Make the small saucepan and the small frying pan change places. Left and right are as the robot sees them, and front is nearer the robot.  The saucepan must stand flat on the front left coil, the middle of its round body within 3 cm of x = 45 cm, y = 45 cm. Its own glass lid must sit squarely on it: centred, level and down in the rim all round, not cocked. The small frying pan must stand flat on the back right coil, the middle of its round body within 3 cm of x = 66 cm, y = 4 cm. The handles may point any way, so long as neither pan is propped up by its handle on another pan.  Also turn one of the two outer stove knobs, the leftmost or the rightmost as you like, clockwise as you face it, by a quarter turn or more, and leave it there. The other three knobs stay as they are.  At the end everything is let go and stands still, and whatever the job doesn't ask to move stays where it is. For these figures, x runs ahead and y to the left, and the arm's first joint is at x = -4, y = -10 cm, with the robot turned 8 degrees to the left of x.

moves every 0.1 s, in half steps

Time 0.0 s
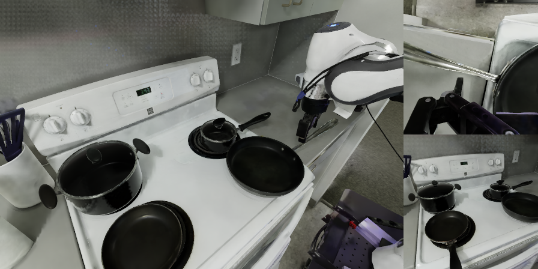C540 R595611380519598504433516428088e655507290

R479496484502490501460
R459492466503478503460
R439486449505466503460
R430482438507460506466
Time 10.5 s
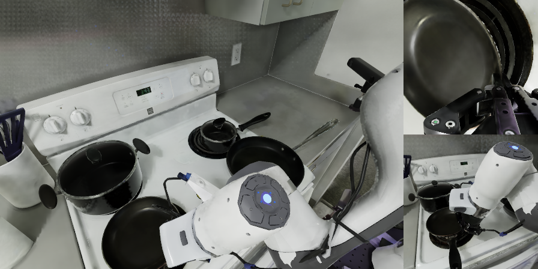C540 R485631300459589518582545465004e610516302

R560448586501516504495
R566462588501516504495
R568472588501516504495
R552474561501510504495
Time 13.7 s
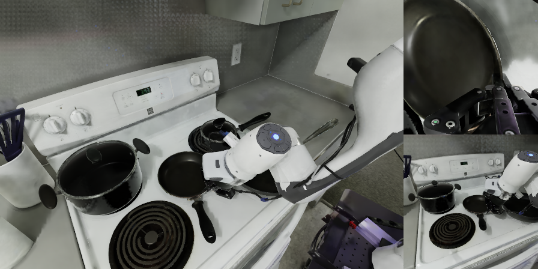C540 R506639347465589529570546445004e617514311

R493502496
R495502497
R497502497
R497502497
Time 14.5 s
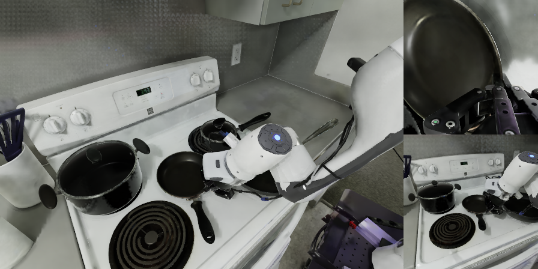C540 R505640346463588529569547445004e617514311

hold
R501502498500500500538
R501502498500500500538
R501502498500500500537
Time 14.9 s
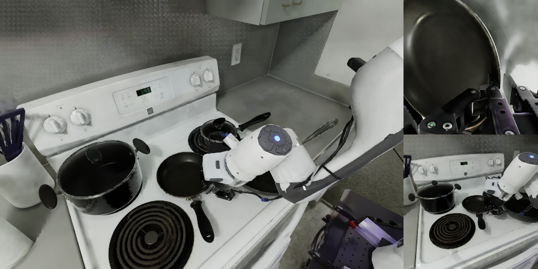C540 R505640346463589528569547445019e616515311

R501498502502502499527
R503494505502502501517
R502492507502502501508
R503494505
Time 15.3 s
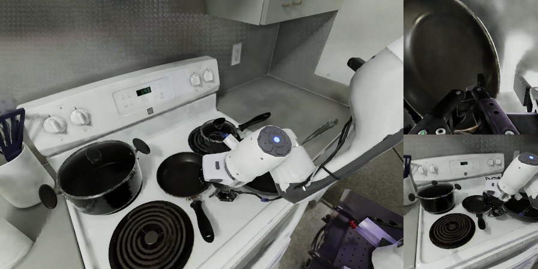C540 R505641346463588529569547444041e616515311

R503494503
R504494501
R504496501
R504496499
R504496499
R504496499
R512468495
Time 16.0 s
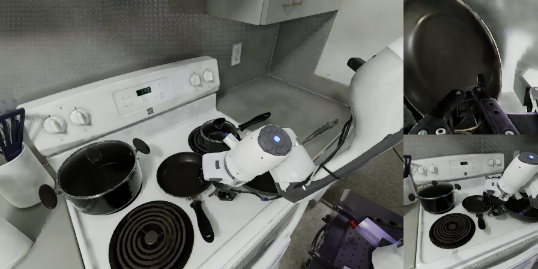C540 R505640346463588529568547444041e617514311

R517442490
R526406486
R540380484497498495500
R549380517492502490518
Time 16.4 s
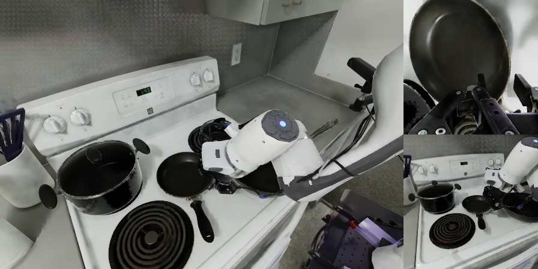C540 R505627346463588530567547443042e624511306

R556392552489504487518
R550424577486504484516
R536452590484504483506
R520474590483504485500
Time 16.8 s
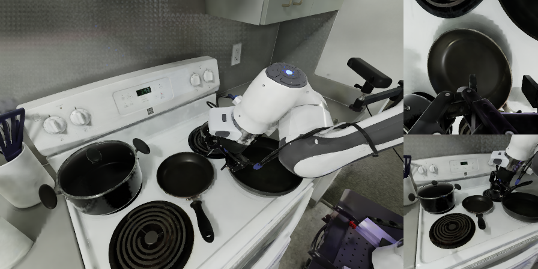C540 R512614354470591527567540438060e633508302

R509484591483504487500
R501488591481504487500
R495490590481504487500
R492488593481504487500
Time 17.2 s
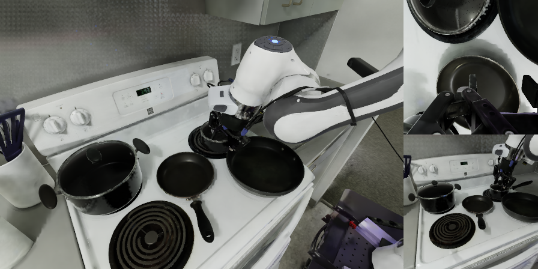C540 R517608369479595522566531432060e631509305

R489488594479504486500
R488490592478504488500
R486490591478504488500
R486490593478504488500
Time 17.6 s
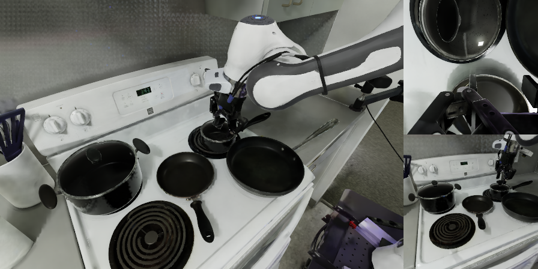C540 R519604382488598517564521426060e626511311

R484492591478504490500
R482492592478504490500
R481494588477502492500
R479496579479502494500
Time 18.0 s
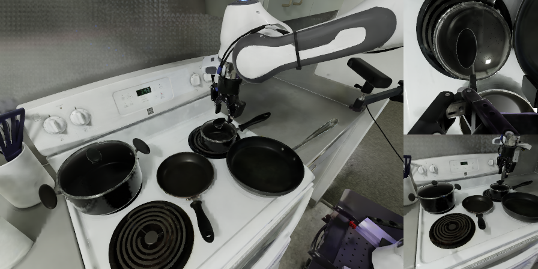C540 R521600394495599512561512422060e621514317

R476500568481500495500
R475504555482498497500
R474506545484498500500
R474508536485496500500
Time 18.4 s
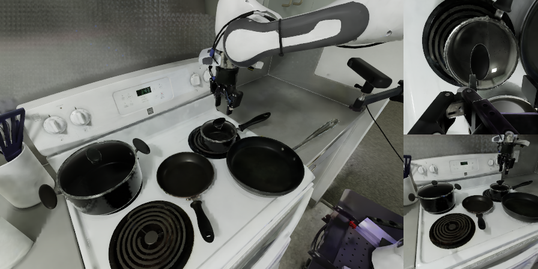C540 R522598402500600507559506419060e615519323

R477510531487496503500
R478512527487496503500
R479512523487496503500
R479512523487496503500
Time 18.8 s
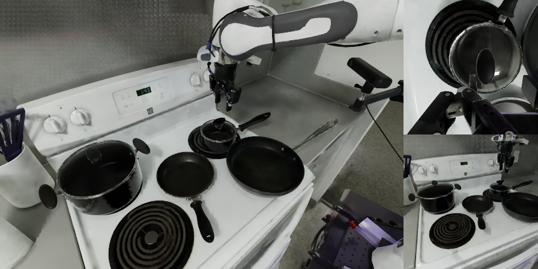C540 R522596406502600505557503418060e612522326

R479512523487494503500
R478516519488494505500
R480518513488494505500
R480520507490494506500
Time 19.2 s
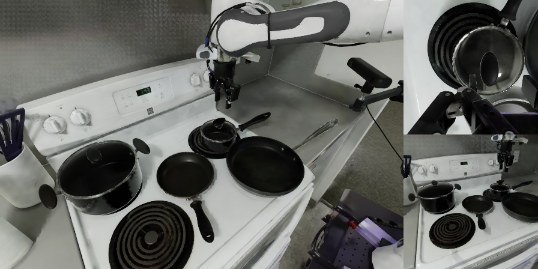C540 R521596409503600504557502418060e611524328

R481520503490492506500
R481518503490492508500
R483518502490492508500
R486516505492494506500
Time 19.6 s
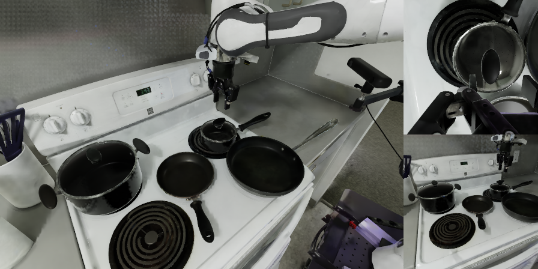C540 R520597409501600501558501419060e610525329

R490512506495496503500
R493506502
R494502498
R497498495
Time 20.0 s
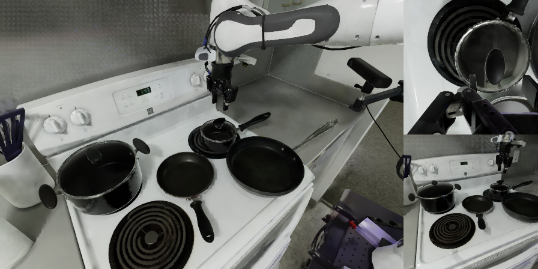C540 R519599410500600500560500420060e609526331

R499496496
R503496497
R504498499
R504500499
R504500499
R503500497
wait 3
R504500499
R504500499
R504500499
R504500499
R504500499
R504500499
R503528497500496500500
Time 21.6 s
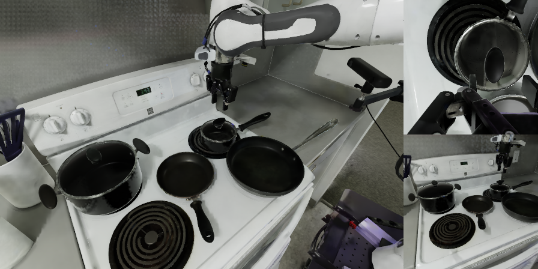C540 R519598409500600499560499420060e609526331

R503554495500492500500
R501554498502490501500
R498560501501488502500
R495554503503486503500
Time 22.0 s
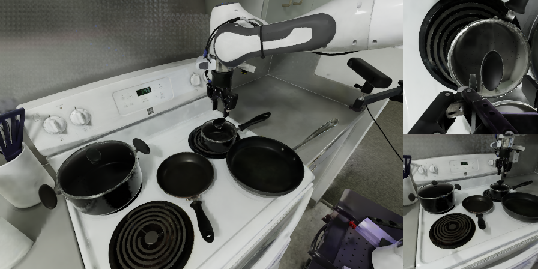C540 R520606408501600498562498421060e609526331

R495550505503486503500
R494546507503488503500
R494538509503490503500
R493532511503492503500
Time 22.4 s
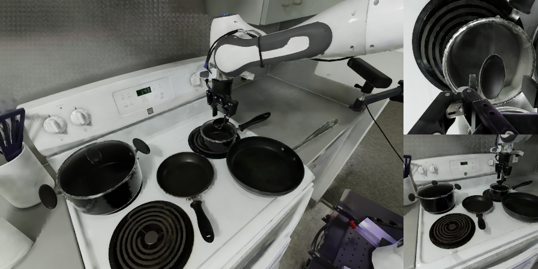C540 R520612407501600498564498423060e609526331

R491528512503492503500
R491526512503492503500
R488526513503492503500
R488528513503494503500
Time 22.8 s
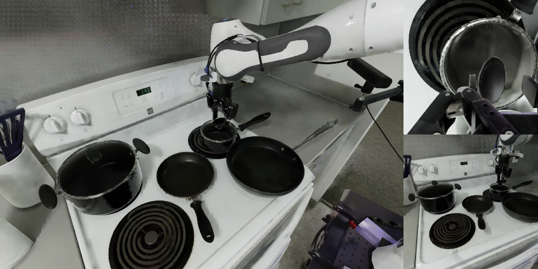C540 R521615406501600498565498424060e609526331

R488526515503494503500
R488520515503494503500
R488516515503494503500
R488512515505494503500
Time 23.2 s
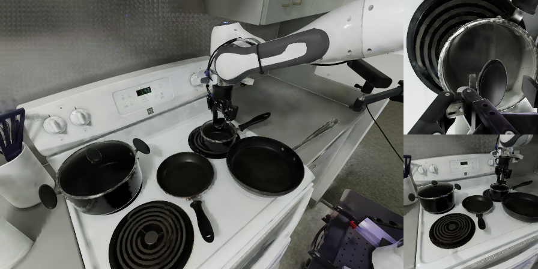C540 R521617406501600498565497424060e609526331

R488510515505494503500
R488508515503494503500
R488508513504494501500
R490506514
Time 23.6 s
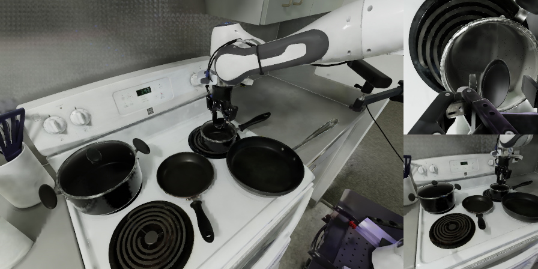C540 R520617407500600499566499425060e609526331

R491506512
R494504509
R494500507
R497498505
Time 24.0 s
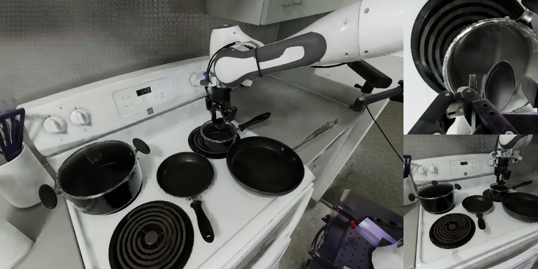C540 R519618408500600500567499426060e609527332

R497496505
R498496501
hold
hold
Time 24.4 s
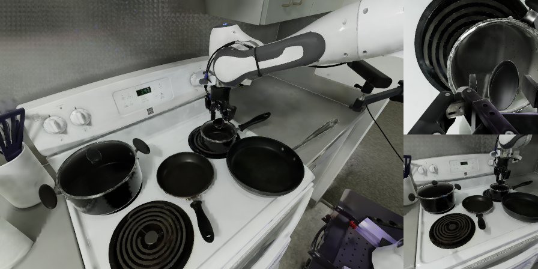C540 R519618409500600500567500426060e608527332

R503500497
R505500497
R505500497
R503500497
hold
